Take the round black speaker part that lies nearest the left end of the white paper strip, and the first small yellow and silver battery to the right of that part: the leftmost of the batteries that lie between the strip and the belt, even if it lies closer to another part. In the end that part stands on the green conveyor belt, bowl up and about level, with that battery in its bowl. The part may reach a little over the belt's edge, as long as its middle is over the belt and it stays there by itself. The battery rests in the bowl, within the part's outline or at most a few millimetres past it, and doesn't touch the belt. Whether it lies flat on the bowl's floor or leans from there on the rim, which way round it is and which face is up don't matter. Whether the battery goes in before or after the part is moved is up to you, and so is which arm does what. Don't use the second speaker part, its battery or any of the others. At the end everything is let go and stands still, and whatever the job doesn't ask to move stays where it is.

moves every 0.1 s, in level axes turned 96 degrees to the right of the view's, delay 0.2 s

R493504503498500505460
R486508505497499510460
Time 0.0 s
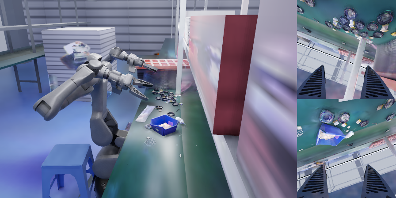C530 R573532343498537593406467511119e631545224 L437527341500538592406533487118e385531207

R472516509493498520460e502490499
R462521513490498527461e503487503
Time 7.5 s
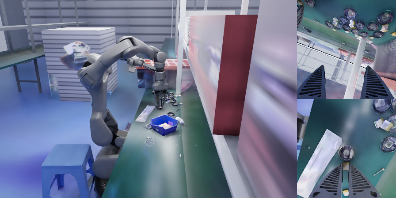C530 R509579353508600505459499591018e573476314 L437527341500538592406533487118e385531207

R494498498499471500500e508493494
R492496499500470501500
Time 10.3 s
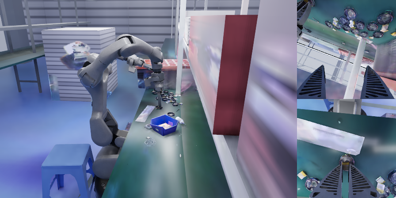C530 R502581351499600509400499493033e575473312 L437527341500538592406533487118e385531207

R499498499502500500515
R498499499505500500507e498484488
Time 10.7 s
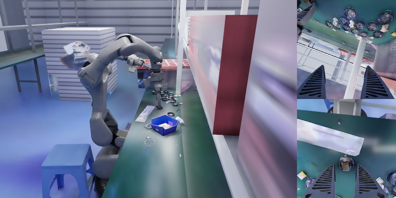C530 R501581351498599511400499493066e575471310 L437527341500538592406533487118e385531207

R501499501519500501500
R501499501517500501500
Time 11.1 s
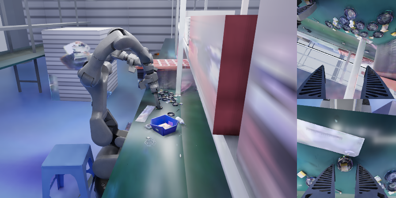C530 R500582351497595530400499493066e575462302 L437527341500538592406533487118e385531207

R501501501506499500500e501499499
R500502500503500500500
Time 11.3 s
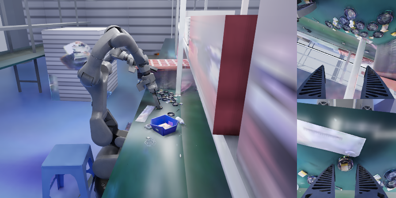C530 R501582351496593537400499493066e575460299 L437527341500538592406533487118e385531207

R499502500503500500500
R498501501
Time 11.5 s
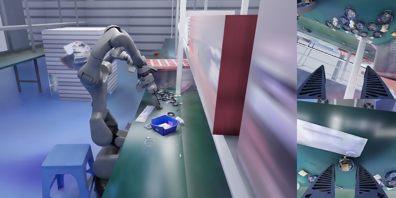C530 R501583351496592540400499493066e575460299 L437527341500538592406533487118e385531207

R499501500
hold
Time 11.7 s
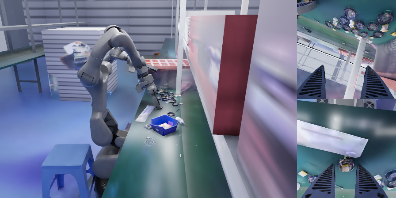C530 R501583351497591542400499493066e575459299 L437527341500538592406533487118e385531207

hold
R498499502
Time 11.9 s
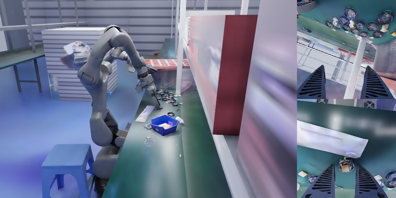C530 R501584351497591542400499493066e575459299 L437527341500538592406533487118e385531207

R498499502
R499499501
hold
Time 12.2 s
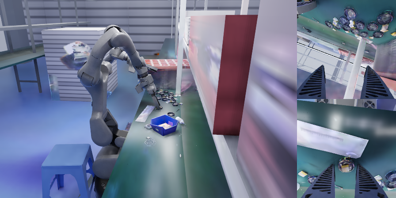C530 R501584351497591542400500493066e574459299 L437527341500538592406533487118e385531207

R499500500500500501495
R499500500500500501495
R500500500500500500492
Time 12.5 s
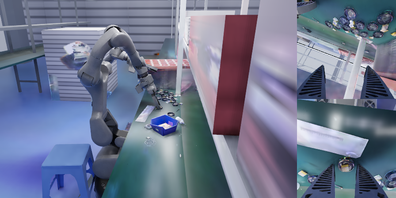C530 R501583351496591542400499493066e574459299 L437527341500538592406533487118e385531207

R501500500500500500492
R501500500500500500492
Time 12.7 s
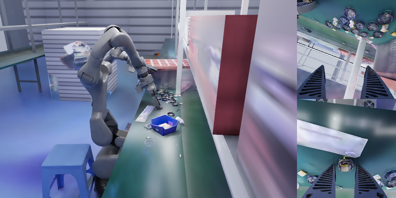C530 R501583351496590542400499493060e575459299 L437527341500538592406533487118e385531207

R501501500500500500492
R500501500500500500492
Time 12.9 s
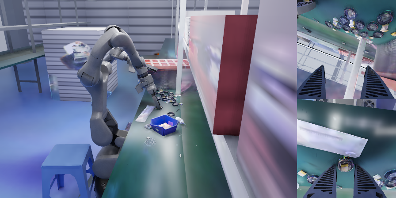C530 R501583351496590542400499493052e575459299 L437527341500538592406533487118e385531207

R500500500500500500492
R500500500500500500492
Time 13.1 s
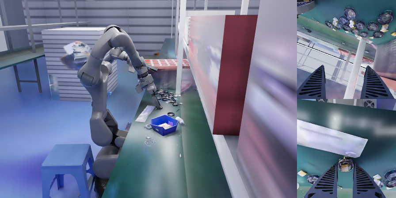C530 R501583351496590542400499492046e575459299 L437527341500538592406533487118e385531207

R500500500500500500495
R500500500500500500495
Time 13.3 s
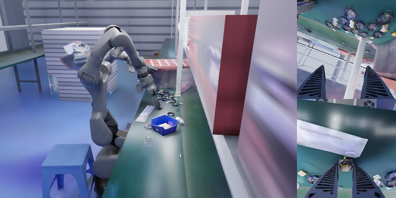C530 R501583351496590542400499492046e575459299 L437527341500538592406533487118e385531207

R500493501500500500506
R500486503
